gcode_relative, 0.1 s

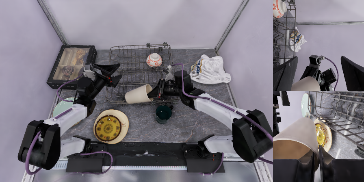R 251 -27 171, 31 86 -40, 15 -46 -87, 7. L 351 130 251, 85 -52 0, 0 0 100, 84. Camera -109 15 853, 49 3 -87, 1 -100 -3

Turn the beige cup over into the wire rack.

T1 G91 G1 X12.3 Y1.3 Z2.6 A3.1 B1.5 C-0.5 S0.0
T2 G91 G1 X0.0 Y0.0 Z0.0 A0.0 B0.0 C0.0 S84.8
